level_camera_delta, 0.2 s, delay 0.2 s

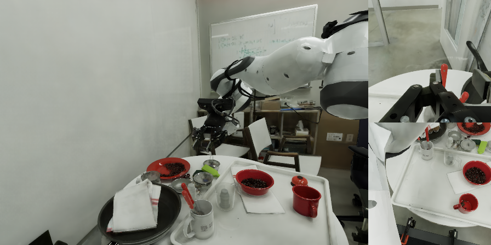R 43 237 565, -47 37 -80, -87 -1 50, 42. Camera 534, -2 25 97, 100 7 0

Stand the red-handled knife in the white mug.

R500506495501498498499
